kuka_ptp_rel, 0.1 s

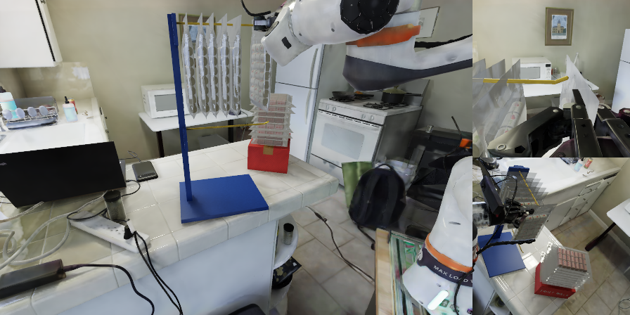R joints -3 -29 25 -124 -82 118 -83, 530 43 522, 70 -71 0, -71 -70 0, 5. Camera 264 652 466, 46 -78 -42, -86 -51 0

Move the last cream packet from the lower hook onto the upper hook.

PTP_REL {A1 -0.12, A2 0.54, A3 0.36, A4 0.33, A5 -0.13, A6 -0.20, A7 0.22}
GRIP(0.1)
